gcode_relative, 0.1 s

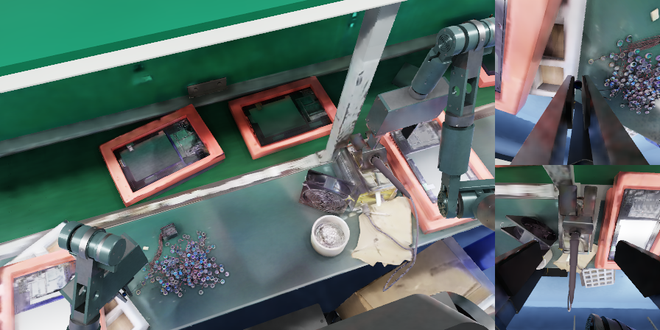R 430 -409 235, 2 1 -100, 2 -100 -1, 80. L 312 253 93, -11 1 -99, 54 -84 -7, 7. Camera 63 51 950, 48 -16 -86, -31 -95 0

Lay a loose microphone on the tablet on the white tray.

T2 G91 G1 X-1.4 Y10.3 Z4.1 A-0.5 B1.9 C-3.1 S1.9
